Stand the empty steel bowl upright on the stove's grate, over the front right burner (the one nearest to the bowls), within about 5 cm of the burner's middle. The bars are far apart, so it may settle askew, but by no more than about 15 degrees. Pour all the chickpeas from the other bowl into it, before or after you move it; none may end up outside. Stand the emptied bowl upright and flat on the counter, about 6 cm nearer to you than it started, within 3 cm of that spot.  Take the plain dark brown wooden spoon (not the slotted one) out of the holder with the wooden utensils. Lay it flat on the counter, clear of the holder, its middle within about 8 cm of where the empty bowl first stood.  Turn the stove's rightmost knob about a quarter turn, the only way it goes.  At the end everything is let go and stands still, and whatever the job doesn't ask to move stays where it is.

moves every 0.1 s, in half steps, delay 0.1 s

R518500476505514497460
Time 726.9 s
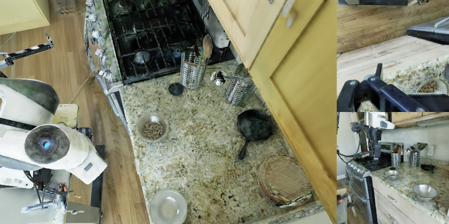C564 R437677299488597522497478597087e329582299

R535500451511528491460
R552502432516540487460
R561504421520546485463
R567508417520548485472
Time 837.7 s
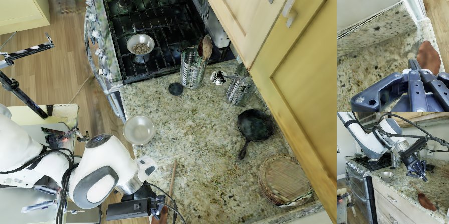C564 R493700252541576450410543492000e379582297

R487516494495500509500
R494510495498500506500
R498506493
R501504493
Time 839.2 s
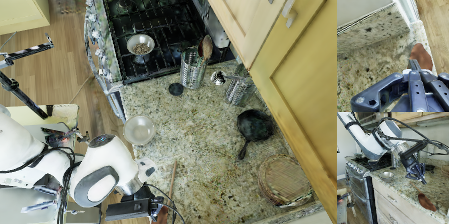C564 R491703251537577448408538491000e379582297

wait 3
R475466511500500500540
R449434520500500500540
R423402529500500500540
R397380536497498500540
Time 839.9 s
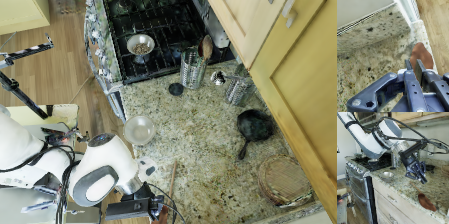C564 R490700252538577449408539492016e376581298

R403404531496498502540
R420440524496498502540
R440474515497500503540
R458496509498500506540
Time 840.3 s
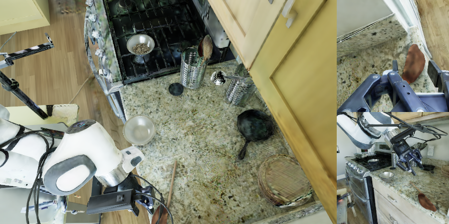C564 R483686255539576449409541491052e360578301

R469502506498500506531
R476500504498500506522
R481496505497500503513
R486492501
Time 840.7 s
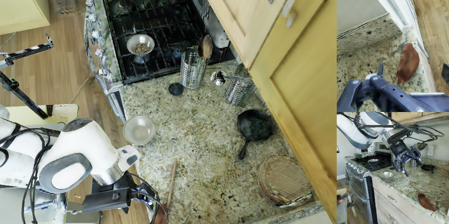C564 R479687256538577448408539491085e357578301

R490492499
R494496498
hold
hold
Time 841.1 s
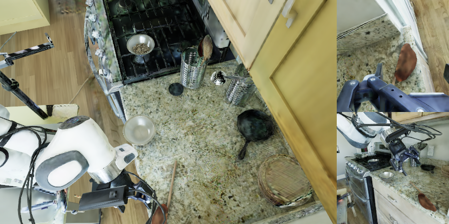C564 R478686256538577448408539491087e355578302

R503502497
R503502497
R503502497
R504502498
R504502498
R506502500
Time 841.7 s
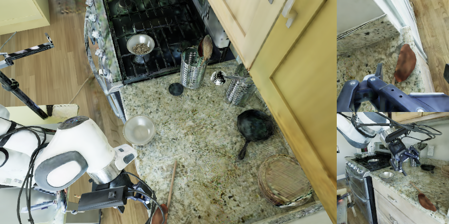C564 R477686256537577448408539491087e355578302

R506502500
R506502500
R506502500
R506502500
R506502500
R506502500
R506500500
R506498500
R504498501
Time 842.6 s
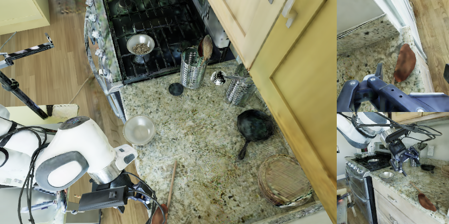C564 R478686256537577448408538491087e355578302

hold
hold
hold
hold
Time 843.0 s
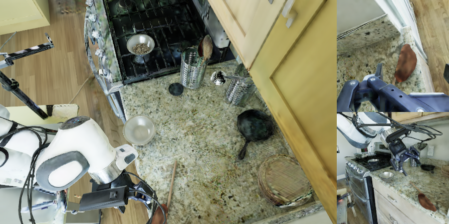C564 R478686256537577448408538491087e355578302

hold
hold
hold
hold
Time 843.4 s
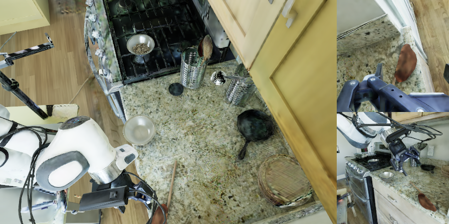C564 R478686256537577448408538491087e355578302

hold
hold
hold
hold
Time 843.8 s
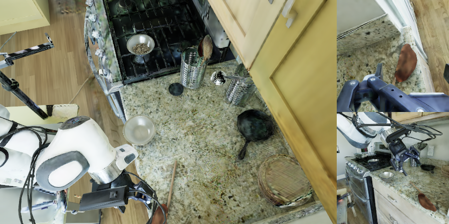C564 R478686256537577448408539491087e355578302

hold
hold
hold
hold
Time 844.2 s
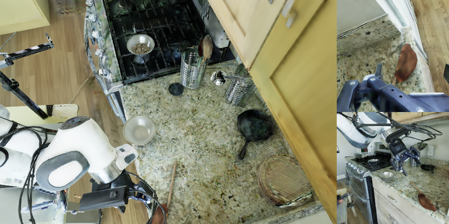C564 R478686256538577448408539491087e355578302

done
